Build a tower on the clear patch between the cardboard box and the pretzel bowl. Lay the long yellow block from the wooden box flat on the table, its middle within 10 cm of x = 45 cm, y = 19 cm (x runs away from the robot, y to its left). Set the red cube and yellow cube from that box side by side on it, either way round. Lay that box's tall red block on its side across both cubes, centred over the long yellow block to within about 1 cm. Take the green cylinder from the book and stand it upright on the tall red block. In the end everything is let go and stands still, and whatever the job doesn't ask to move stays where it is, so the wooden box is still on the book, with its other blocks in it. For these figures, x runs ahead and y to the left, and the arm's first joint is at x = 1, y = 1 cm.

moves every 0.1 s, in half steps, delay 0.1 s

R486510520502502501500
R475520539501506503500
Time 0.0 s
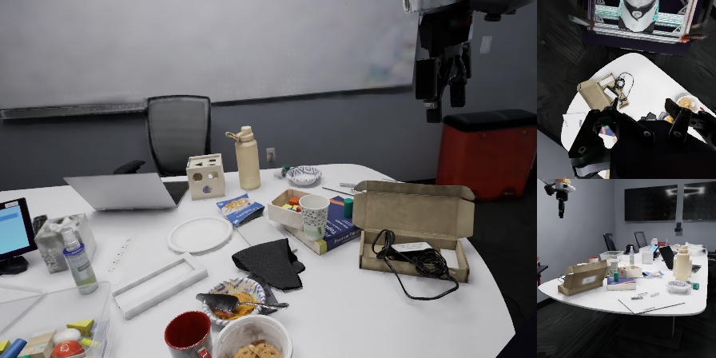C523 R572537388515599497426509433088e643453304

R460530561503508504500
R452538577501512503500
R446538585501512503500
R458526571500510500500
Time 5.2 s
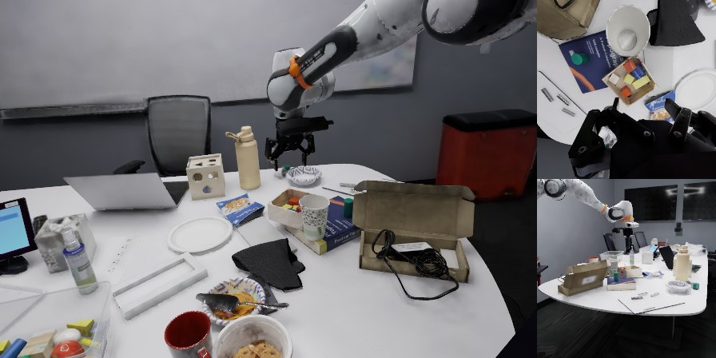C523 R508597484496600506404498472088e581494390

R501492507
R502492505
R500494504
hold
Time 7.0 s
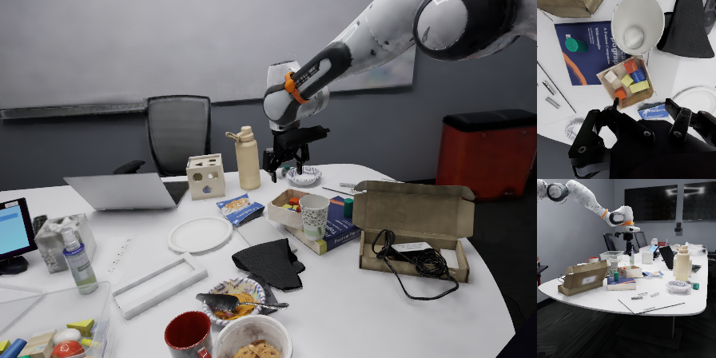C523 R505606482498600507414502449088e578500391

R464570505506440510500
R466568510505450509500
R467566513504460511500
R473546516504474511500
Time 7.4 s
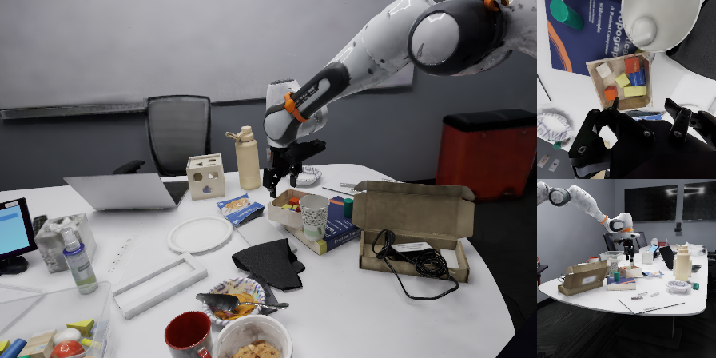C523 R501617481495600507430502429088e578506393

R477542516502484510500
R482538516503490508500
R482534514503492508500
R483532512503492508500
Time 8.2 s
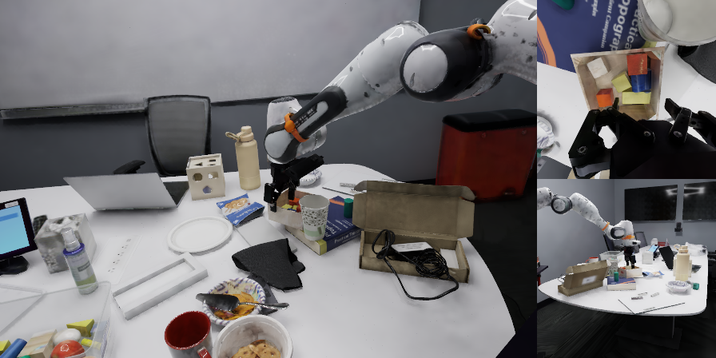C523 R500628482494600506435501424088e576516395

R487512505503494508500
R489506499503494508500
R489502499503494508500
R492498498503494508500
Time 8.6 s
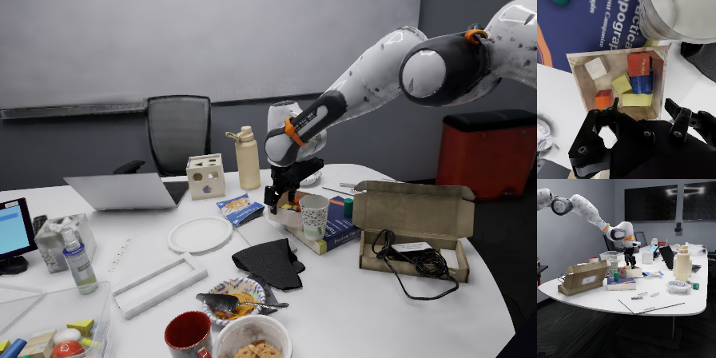C523 R500630482494600507435501424088e576518395

R492498498503494508500
R493500497501494507500
R493500497502494505500
R495498497502494505500
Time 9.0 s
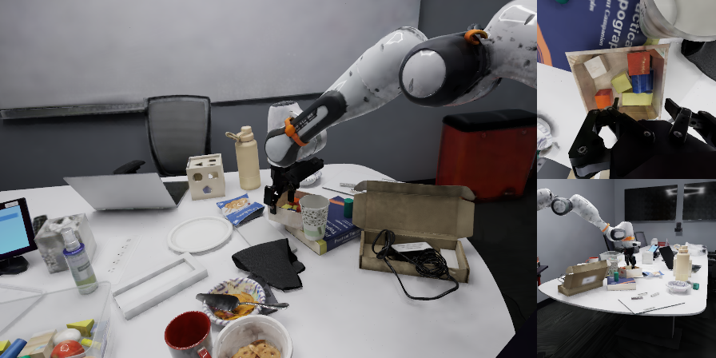C523 R500630482493600507435501424088e576518395

R497498496502494505500
R500498496
R504496497
R504492497
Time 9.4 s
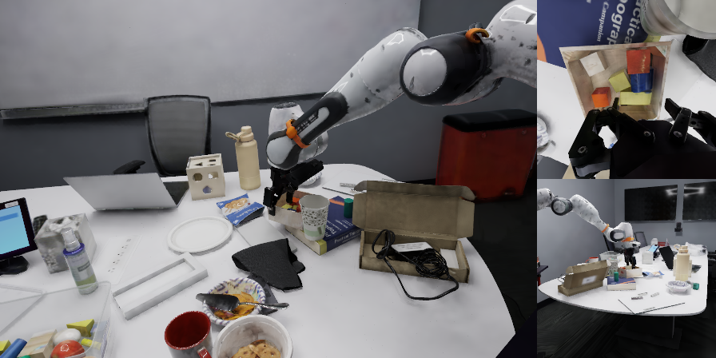C523 R499631482490599508437500423088e577518396

R504490497
R502492496
R501496498
hold
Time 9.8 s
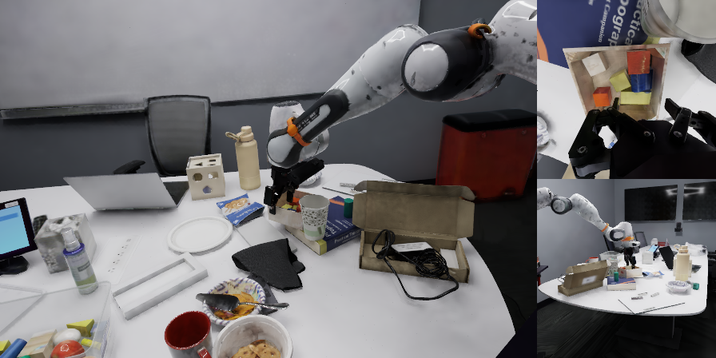C523 R499630482490599508437500422088e577516396

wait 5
R495508506
R490512511
R490518513
R490522513
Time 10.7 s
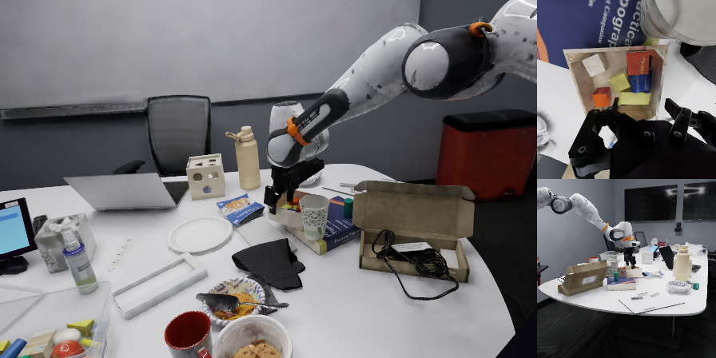C523 R499630482490599508437500422088e577516396

R491526509
R492526507
R495520502
R497516501
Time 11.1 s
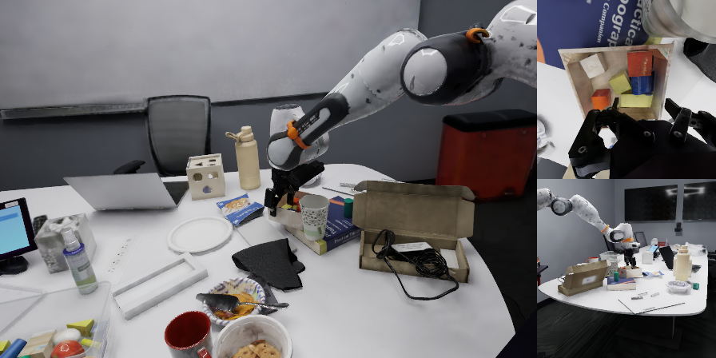C523 R499632482490599508437500422088e577518396

R502510496
R508508493
R509508491
R513504491
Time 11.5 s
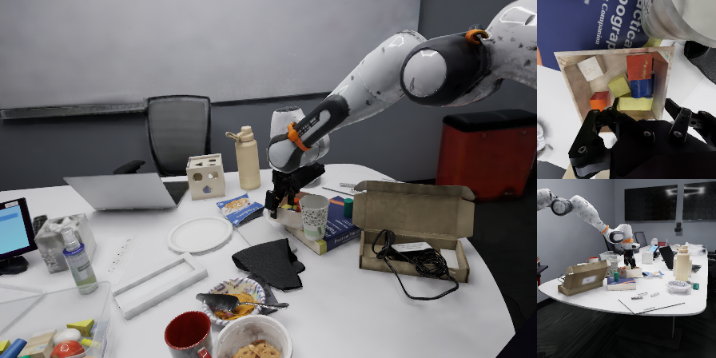C523 R499634481490599507437500422088e577518396

R518498491
R516494494
R518492495
R520492494
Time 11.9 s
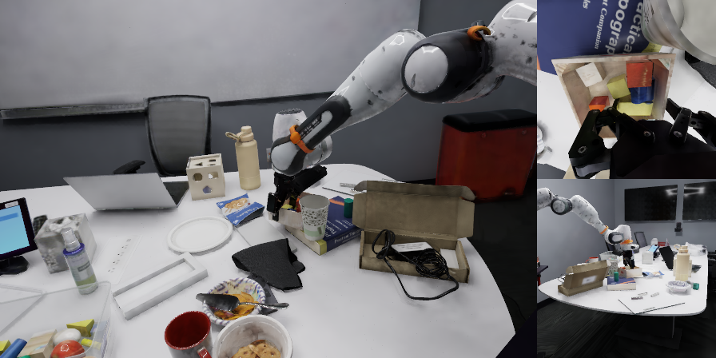C523 R501635480490599507437500422088e578517396

R520494494
R522494495
R517494497
R512494499
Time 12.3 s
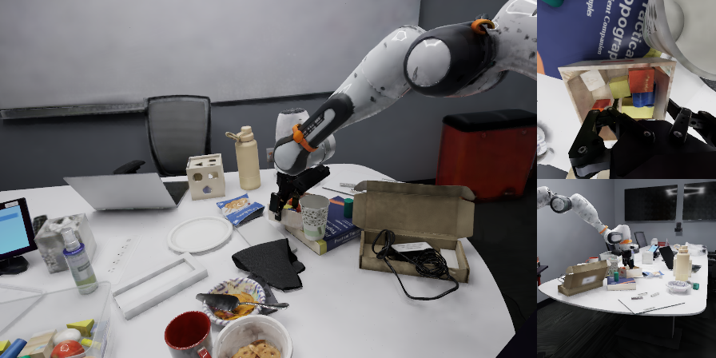C523 R503635480490599507437500423088e579515396

R507494499
R504496500
R504496500
R504496502
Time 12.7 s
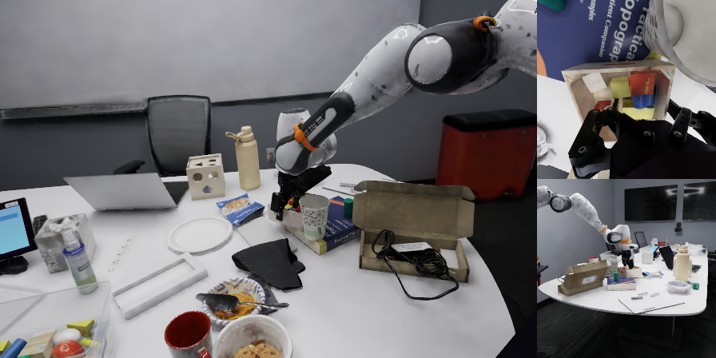C523 R504635479490599507437500423088e579514396

R504496502
R504496502
R504498502
hold
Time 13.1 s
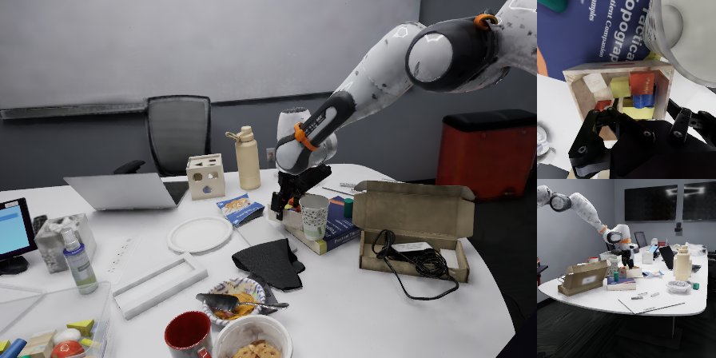C523 R504634479490599508437500422088e579513396

hold
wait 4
R497486501
R497470501
R498450499
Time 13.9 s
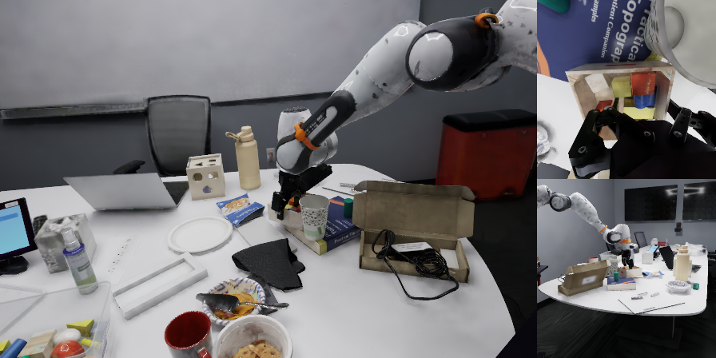C523 R504634480490599508437500422088e579512396

R499434497
R503436493496504498500
R507444490495508497500
R509462486492526498500
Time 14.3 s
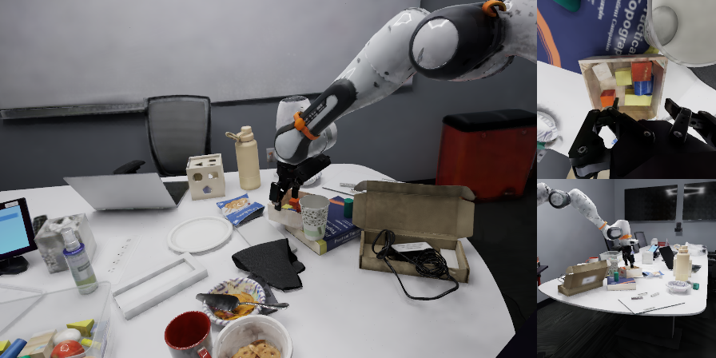C523 R503625481489599510437501422088e580508395

R509478486489542499500
R509488486488552501500
R504490487488558501500
R500490487488560501460
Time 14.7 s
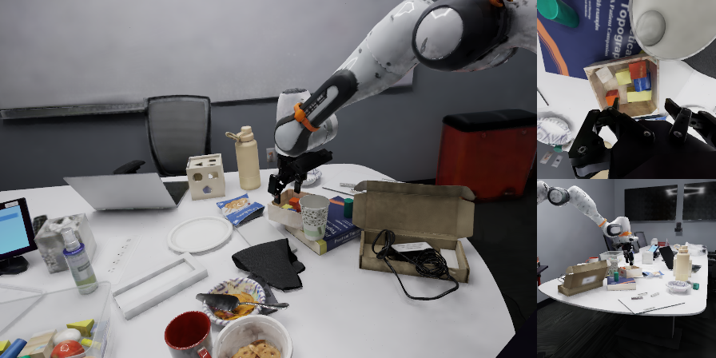C523 R504621482490599510425499434088e580504394

R497488488488560501460
R496488489488560503460
R497488492488560503463
R497490496488562503473
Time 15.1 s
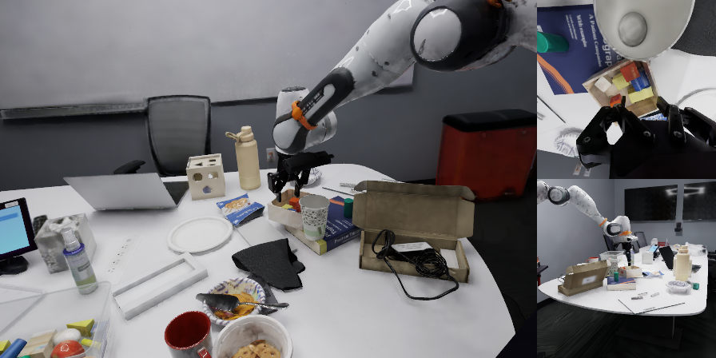C523 R505620482491599510410496457059e579503393

R495492497488562501484
R492492498488560501494
R487494498488560503500
R487496500488560503500
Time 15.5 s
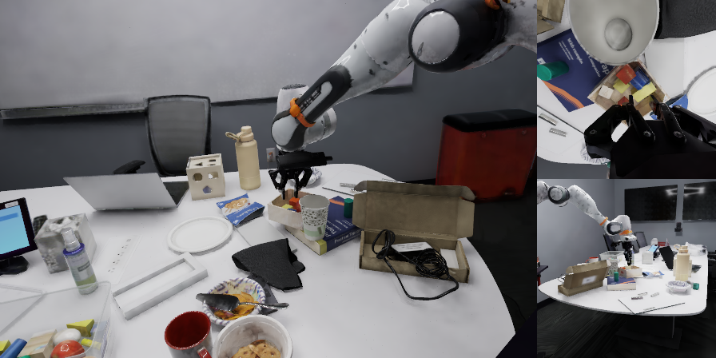C523 R506619483492599510401494484038e577503392

R486500502489560504500
R485502504489560504500
R482506505489560504500
R481510507488560503500
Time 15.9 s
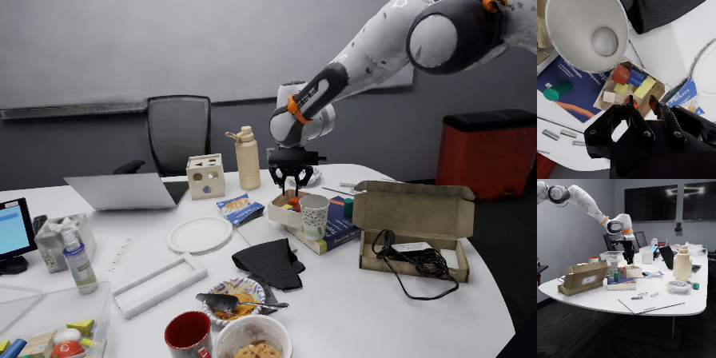C523 R507617484493599509401492513038e576503391

R479514508489560504500
R478516509489560504500
R476518509489560504500
R476518509489556504500
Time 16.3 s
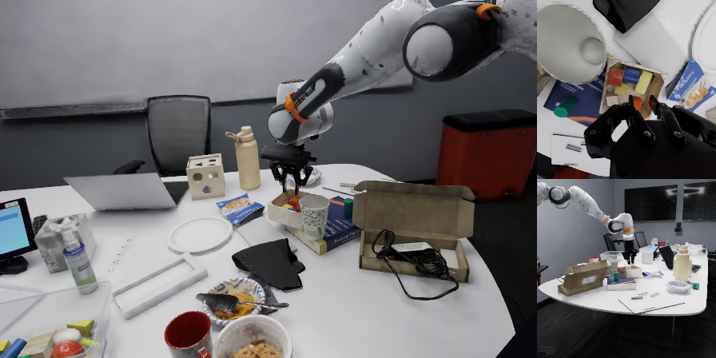C523 R508617486494599508409491540038e575505391

R473520509489552504500
R475532510492538503500
R476544509492524503500
R475548506493512501500
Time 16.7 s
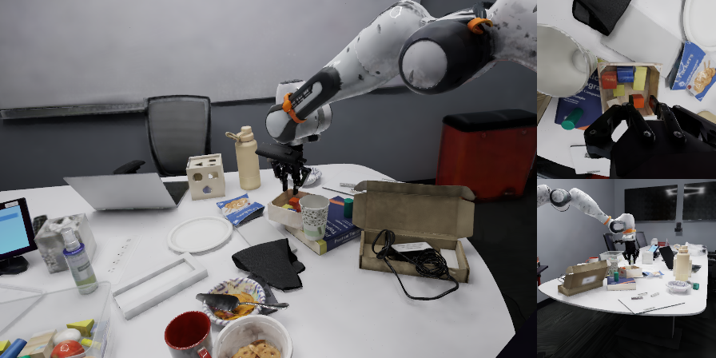C523 R507618489494600508420491559038e574509392

R475548501495508502500
R476544500494506504500
R478538496494506504500
R478534496494506504500
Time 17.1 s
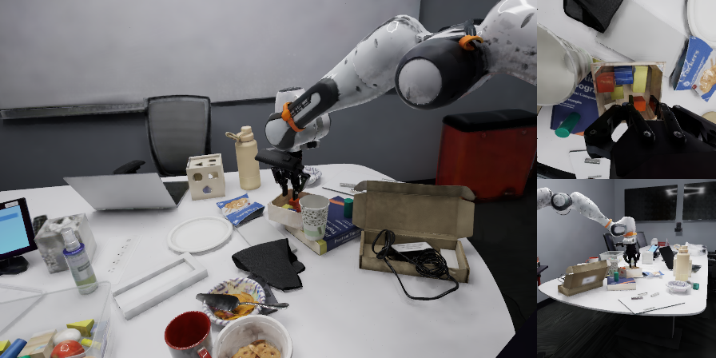C523 R507623490495600507421492561038e574515393

R479532497494506504500
R481526493494506504500
R485520489494506504500
R485514489494506504500
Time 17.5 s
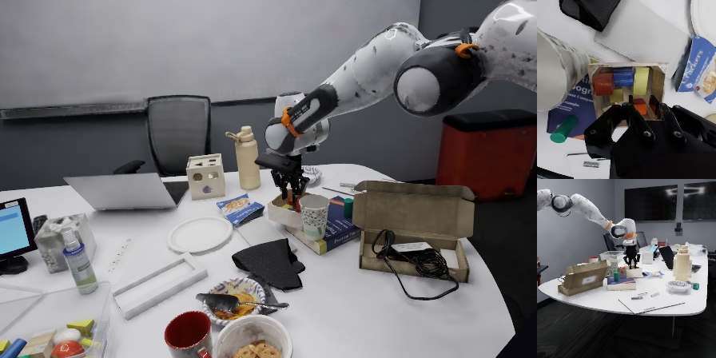C523 R507626490495600507421492561038e574517393

R485512490494506504500
R485512490494506504500
R485512490494506504500
R485512490494506504500
R485512490494506504500
R486510491495504502500
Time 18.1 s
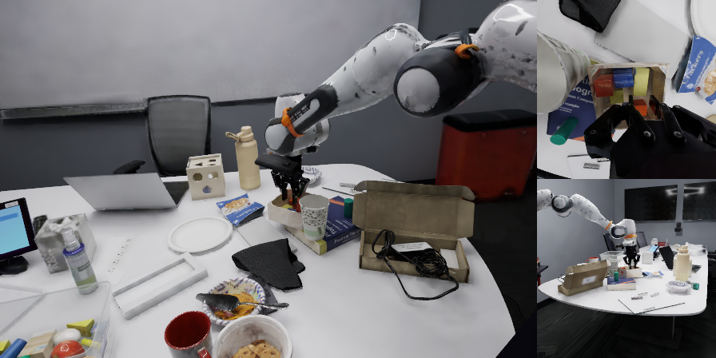C523 R506626489494600506422492562038e574518393

R489508495
R490506498
R494502499
hold
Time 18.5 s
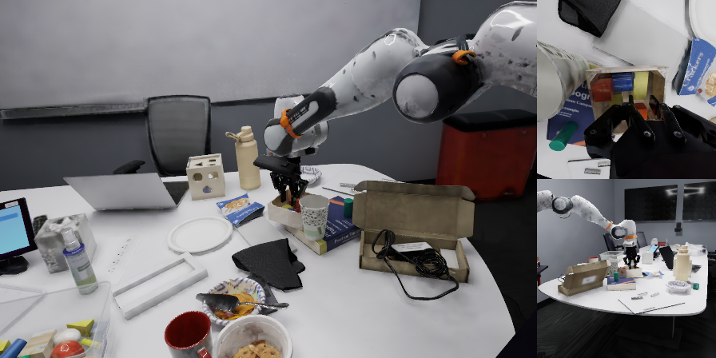C523 R505627488494600505423492563038e573520393

hold
hold
hold
hold
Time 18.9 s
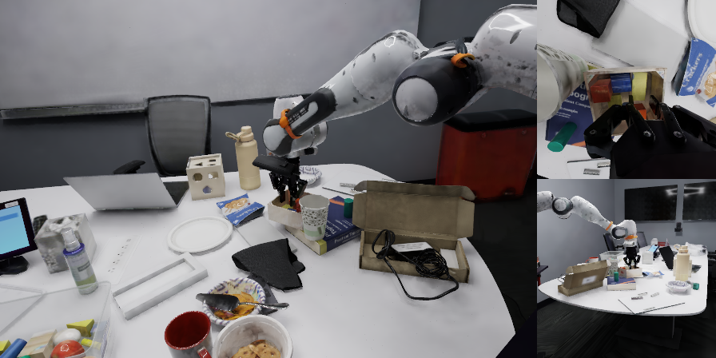C523 R505627489494600505423492563038e573521393

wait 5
R504500497
R506500496
R506500496
R506498496
R504498497
R504496497
R504496497
R504496497
R504496497
R503496499
R503496499
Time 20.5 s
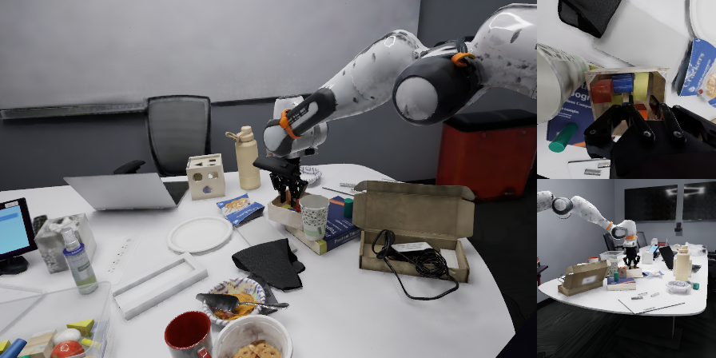C523 R505628488494600504423493563038e573521393

hold
hold
hold
R496502503
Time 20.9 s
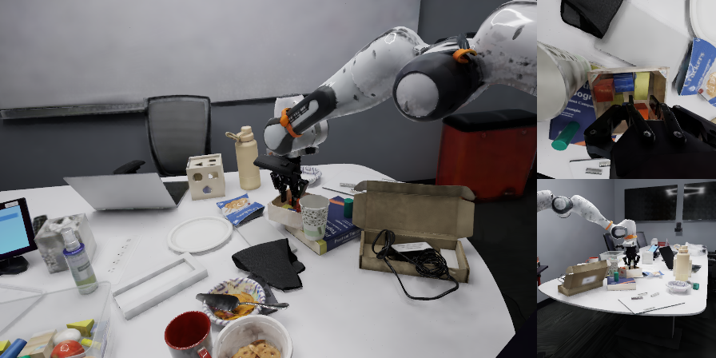C523 R506627488494600504423493563038e573519393

R496502503
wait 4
R495506506
R490512511
R490512511
R492518512
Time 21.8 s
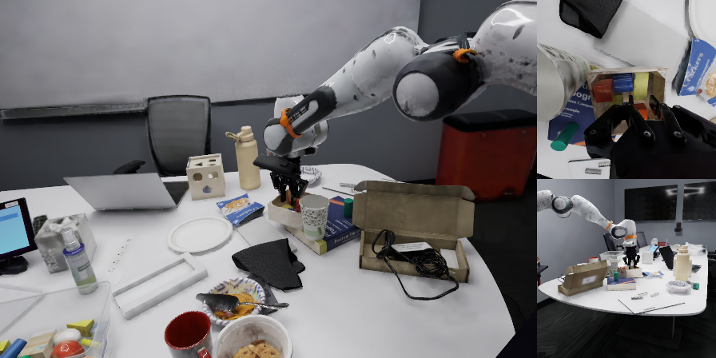C523 R505627488494600505423492563038e573519393

R494522508
R497524507
R497524505
R500522504
